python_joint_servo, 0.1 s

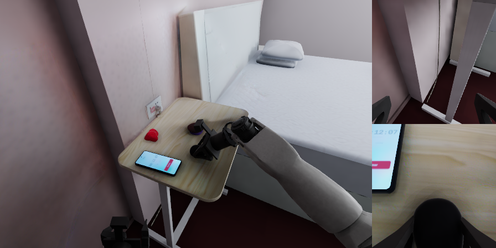R joints -44 -28 43 89 -15 -49 50, 670 15 22, 25 68 -69, 94 -35 0, 43. L joints -30 3 2 -126 3 26 0, 453 236 -95, 94 -1 -33, -1 -100 0, 89. Torso joints -590. Base. Camera 153 58 520, 81 0 -58, 0 -100 0
right.servo_j([-0.759, -0.487, 0.757, 1.559, -0.256, -0.859, 0.873])
right.gripper.move(0.043)
left.servo_j([-0.524, 0.050, 0.030, -2.207, 0.056, 0.448, 0.001])
left.gripper.move(0.089)
torso.move(-0.590)
base.move(0.000, 0.000, 0.000)

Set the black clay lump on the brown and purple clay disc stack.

right.servo_j([-0.811, -0.481, 0.746, 1.515, -0.260, -0.889, 0.886])
right.gripper.move(0.038)
base.move(0.000, 0.000, -0.001)
